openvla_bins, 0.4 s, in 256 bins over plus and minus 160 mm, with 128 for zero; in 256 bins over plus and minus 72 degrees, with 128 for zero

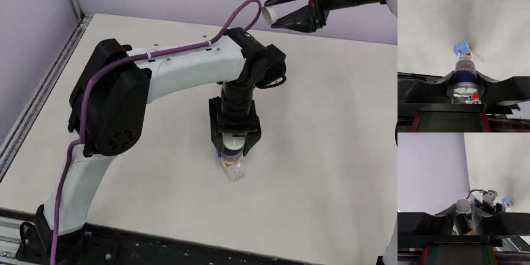R 150 -236 630, -83 -5 55, 37 69 62, 38. L 74 36 719, -2 57 82, 100 -2 4, 50. Camera 699, -1 -55 -84

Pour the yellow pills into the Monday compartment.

128 128 128 128 128 128 0 128 129 128 128 158 172 21
